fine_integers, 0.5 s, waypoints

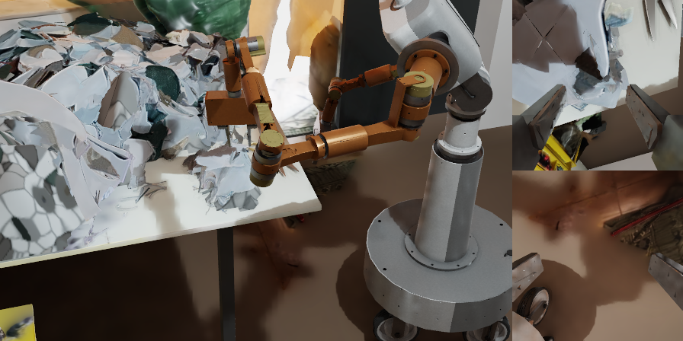R 450 -436 -444, 22 1 -98, 2 -100 0, 84. L 689 322 154, -8 3 -100, -100 2 8, 45. Base. Camera 561 2224 1528, 3 -79 -61, -100 -4 0
45016,-43554,-44364,-31157,-235,-3465,8360,68899,32164,15446,21714,-22218,-1225,4544,0,0,0

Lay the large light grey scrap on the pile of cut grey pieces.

45040,-43535,-44356,-31154,-248,-3474,8360,69336,32341,18154,21704,-22227,-1226,4434,-2,4,-7
